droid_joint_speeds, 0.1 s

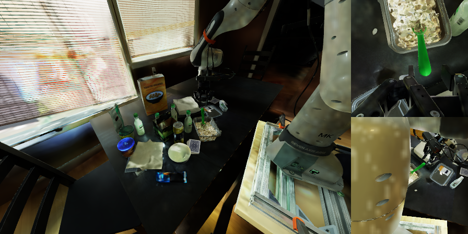R joints -15 26 -11 -118 22 119 20, 459 -151 139, -23 40 -88, 86 51 0, 44. Camera 201 494 551, 49 -62 -61, -81 -59 -5

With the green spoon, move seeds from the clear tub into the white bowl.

[0.01, 0.10, 0.06, -0.10, 0.07, 0.20, -0.04, 0.49]
